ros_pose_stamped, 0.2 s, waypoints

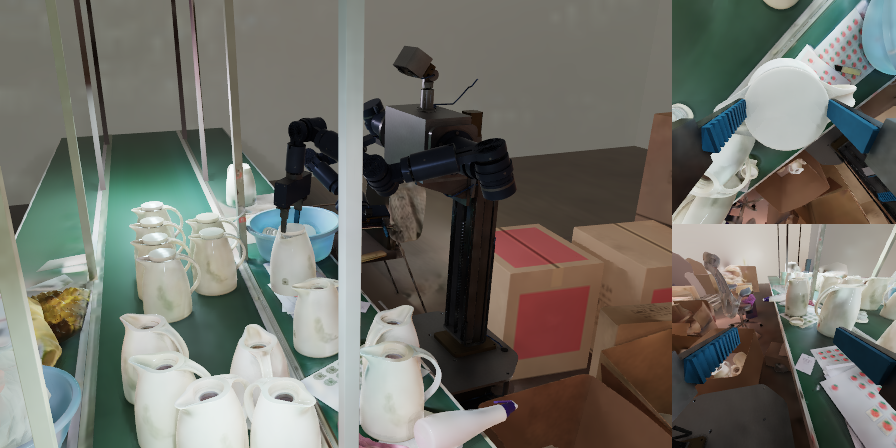R 190 16 201, 17 96 -21, 98 -18 -1, 92. L 484 28 279, 8 -9 -99, -71 -71 1, 76. Camera 950 1741 926, -32 -88 -34, -94 34 0
right_pose: {position: {x: 0.1899, y: 0.0161, z: 0.2012}, orientation: {x: -0.598, y: -0.497, z: -0.480, w: 0.406}}
right_gripper: {position: 0.0917}
left_pose: {position: {x: 0.4839, y: 0.0277, z: 0.2790}, orientation: {x: 0.922, y: -0.382, z: 0.053, w: 0.025}}
left_gripper: {position: 0.0762}

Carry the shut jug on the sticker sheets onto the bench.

right_pose: {position: {x: 0.1929, y: 0.0154, z: 0.2016}, orientation: {x: -0.600, y: -0.493, z: -0.481, w: 0.406}}
right_gripper: {position: 0.0920}
left_pose: {position: {x: 0.4838, y: 0.0277, z: 0.2811}, orientation: {x: 0.921, y: -0.385, z: 0.055, w: 0.026}}
left_gripper: {position: 0.0353}
